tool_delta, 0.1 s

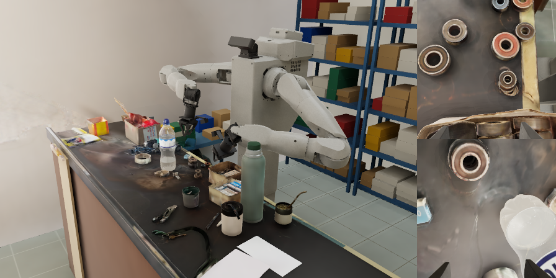R -114 663 1897, -15 98 -12, -43 -17 -89, 49. L 50 726 1719, -33 79 52, 82 -3 57, 46. Camera 844, 0 34 94, 100 0 0

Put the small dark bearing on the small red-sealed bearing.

R478472500501501503501 L519498514490489518499
